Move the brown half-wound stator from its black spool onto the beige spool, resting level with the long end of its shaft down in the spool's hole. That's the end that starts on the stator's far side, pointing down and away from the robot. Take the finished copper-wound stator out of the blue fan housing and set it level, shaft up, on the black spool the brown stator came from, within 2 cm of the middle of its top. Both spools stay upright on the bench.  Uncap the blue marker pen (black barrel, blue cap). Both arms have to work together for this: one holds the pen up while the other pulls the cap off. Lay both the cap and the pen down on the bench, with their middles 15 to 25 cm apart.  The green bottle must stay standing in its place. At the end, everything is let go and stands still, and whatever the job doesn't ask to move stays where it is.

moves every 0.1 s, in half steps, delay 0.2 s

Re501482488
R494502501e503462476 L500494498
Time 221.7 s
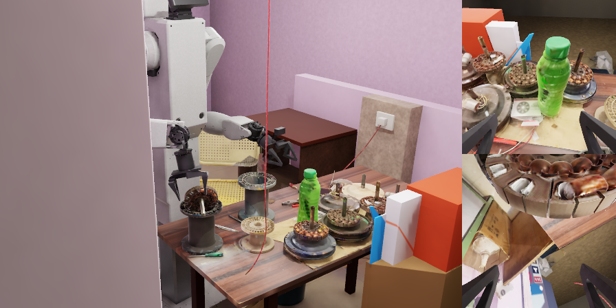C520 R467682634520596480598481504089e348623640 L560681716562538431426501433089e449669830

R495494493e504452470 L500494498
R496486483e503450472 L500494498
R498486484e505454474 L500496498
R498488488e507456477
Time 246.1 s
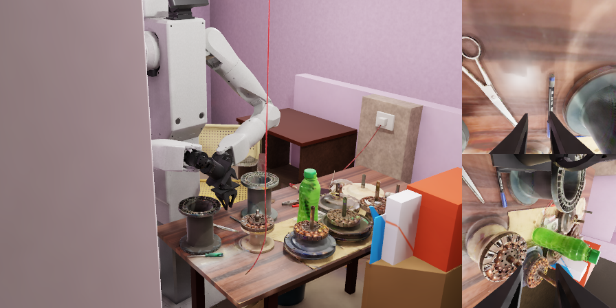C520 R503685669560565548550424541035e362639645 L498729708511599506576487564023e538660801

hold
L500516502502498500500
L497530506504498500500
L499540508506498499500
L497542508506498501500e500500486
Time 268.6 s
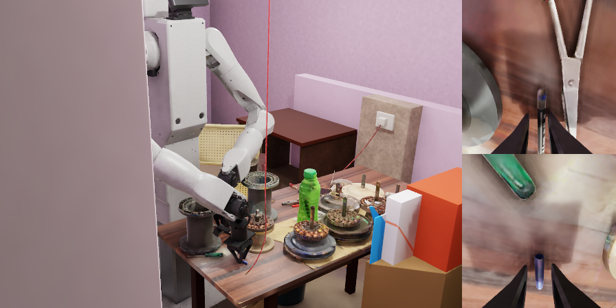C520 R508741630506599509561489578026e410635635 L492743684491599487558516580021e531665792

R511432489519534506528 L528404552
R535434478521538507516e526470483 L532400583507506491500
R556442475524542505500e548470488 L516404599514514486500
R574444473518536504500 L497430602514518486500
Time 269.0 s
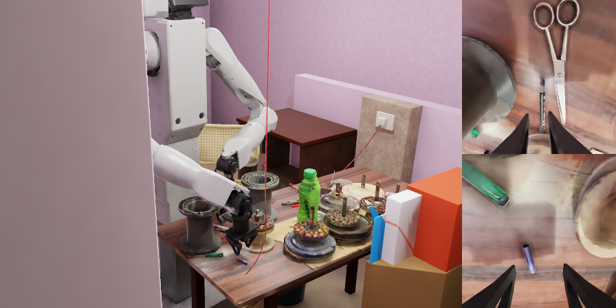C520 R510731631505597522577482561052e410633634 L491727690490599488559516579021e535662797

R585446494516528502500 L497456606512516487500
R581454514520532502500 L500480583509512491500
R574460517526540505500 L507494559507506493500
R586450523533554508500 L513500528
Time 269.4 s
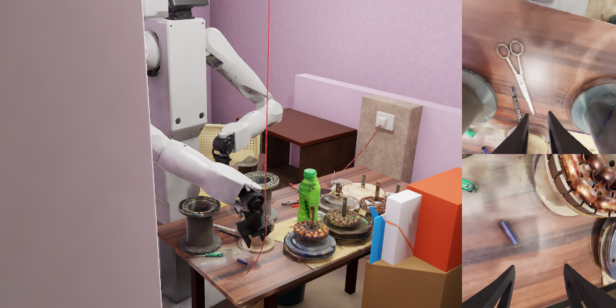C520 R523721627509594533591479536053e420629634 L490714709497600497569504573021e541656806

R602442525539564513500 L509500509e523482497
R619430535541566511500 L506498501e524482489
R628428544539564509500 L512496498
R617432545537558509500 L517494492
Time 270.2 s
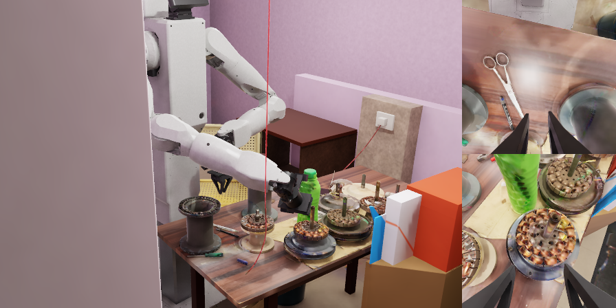C520 R563696638537573558587496450053e445630645 L491715715500600500570501572021e545653809

R504498497 L507494493
R498500498
L495504505
L498502504
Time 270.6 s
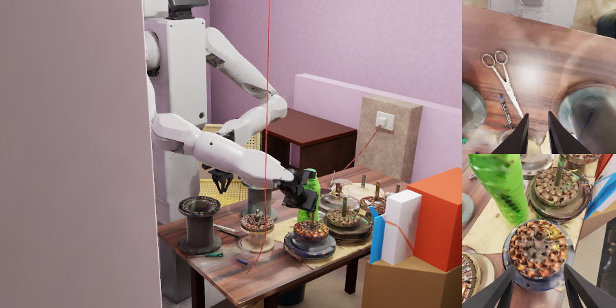C520 R567694639540571558583500444053e447630647 L492714714500600500570500572021e547652808

hold
hold
hold
hold
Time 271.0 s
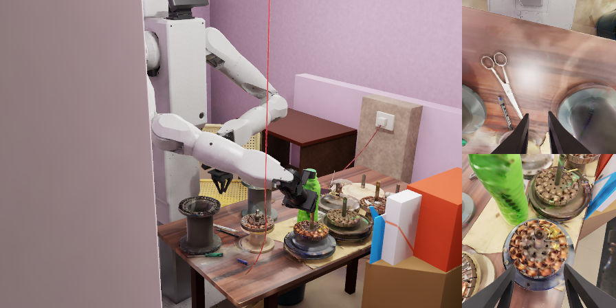C520 R566695639540571558583500444053e447630647 L491714715500600500570500572021e547651808

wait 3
R507510509
R512520518
R520538533
R528548552
R529548556
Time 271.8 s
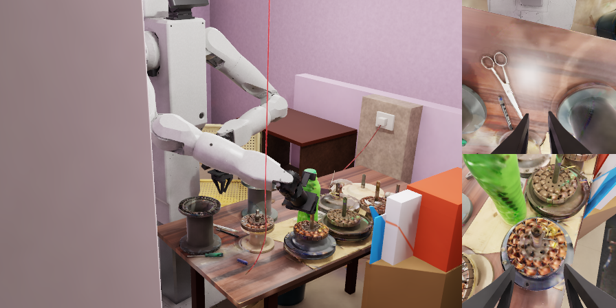C520 R567696638541571557582500442053e447631648 L491714715500600500570500572021e547651808

R524544549
R520532533
R515524522
R508512515500498500460
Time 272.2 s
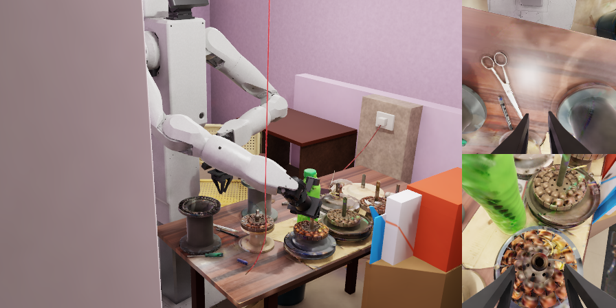C520 R572705648541570558582500443053e454633655 L491714715500600500570500572021e547651808

R501504506500498500460
R500502500500498500461
R500500500498500500481
R498502500498500500485
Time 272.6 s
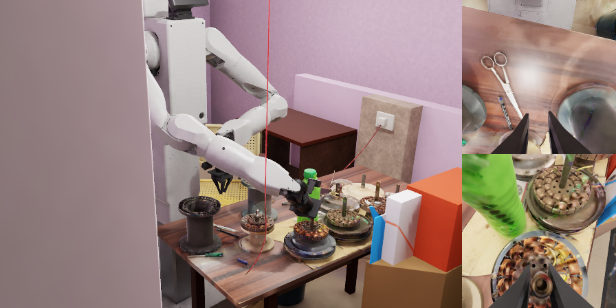C520 R574707651541570559582500443018e457634659 L491714715500600500570500572021e547651808

R496502498500498500485
R498502498500498500485
R504494500
R508486501
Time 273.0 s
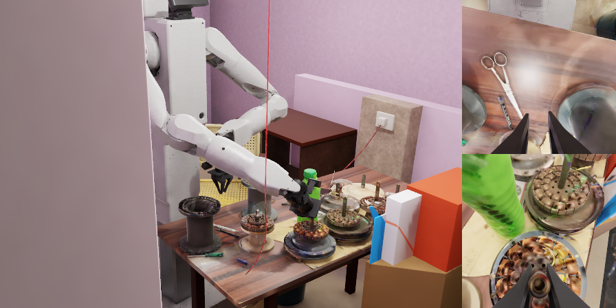C520 R574707651541570559582500443016e457634659 L491714715500600500570500572021e547651808

R518474500
R526460499500500498490
R538436499
R555414499
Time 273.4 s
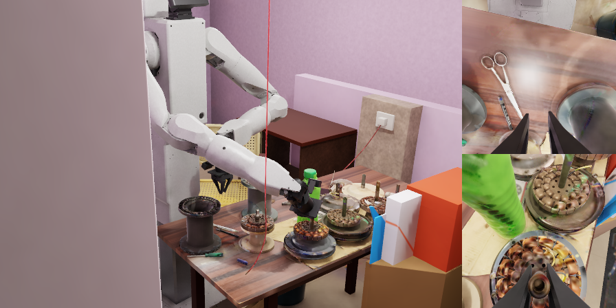C520 R574707651540571558582500443016e458633659 L491714715500600500570500572021e547651808

R559406497503500492490
R564398500503500488490
R562402506506500485490
R559406513508498483490
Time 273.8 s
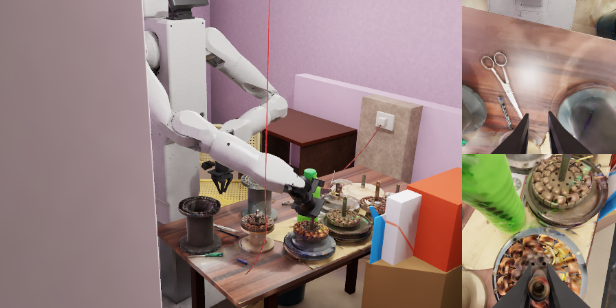C520 R575707649535575556582504443016e462631660 L491714715500600500570500572021e547651808

R556416519508498481490
R546434518506498485490
R533446514507498489490
R529450514507498491490
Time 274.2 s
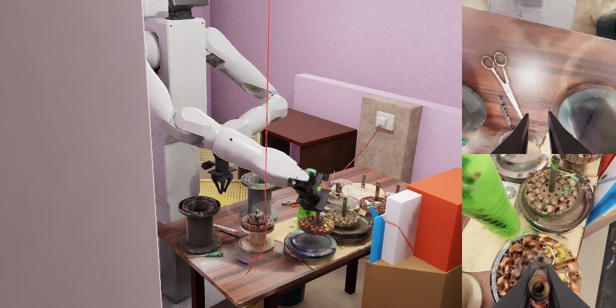C520 R579700648538574556582502442016e464628660 L491714715500600500570500572021e547651808

R531456508503500488490
R525466507503500492490
R513480508
R501496504
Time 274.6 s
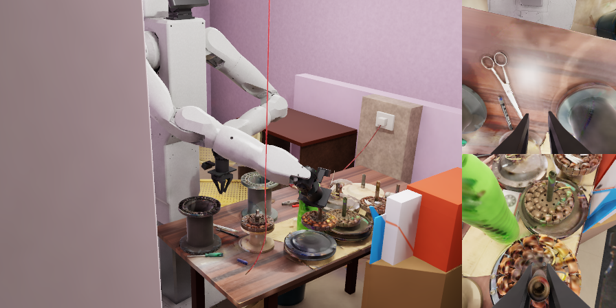C520 R582696649540571558582500443016e464627660 L491714715500600500570500572021e547651808

R496506500
R494506497
R497504496
R499502496
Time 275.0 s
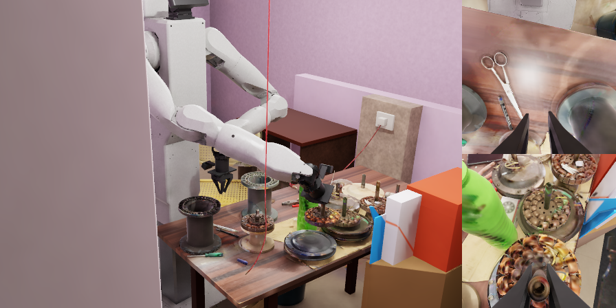C520 R583694650540571558582500443016e465626660 L491714715500600500570500572021e547651808

hold
R502498502
R503496504
R502498502
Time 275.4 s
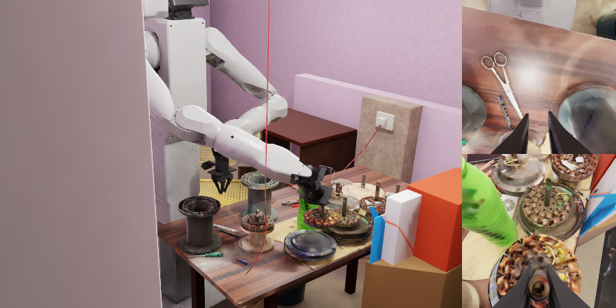C520 R582695649540571558582501443016e465626660 L491714715500600500570500572021e547651808

hold
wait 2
R488486501
R476474501
R458462501
